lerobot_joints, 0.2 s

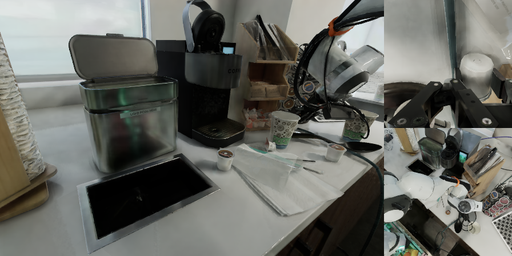R joints -5 29 -20 -115 75 162 -72, 620 -294 27, 53 -4 -85, 27 95 12, 41. Camera 275 482 315, 74 -54 -41, -57 -82 4
{"j1.pos": -4.5, "j2.pos": 29.4, "j3.pos": -19.8, "j4.pos": -114.8, "j5.pos": 75.4, "j6.pos": 161.9, "j7.pos": -71.7, "grip.pos": 46}

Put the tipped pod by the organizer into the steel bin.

{"j1.pos": -4.4, "j2.pos": 28.8, "j3.pos": -19.9, "j4.pos": -115.4, "j5.pos": 75.4, "j6.pos": 161.9, "j7.pos": -71.7, "grip.pos": 1}
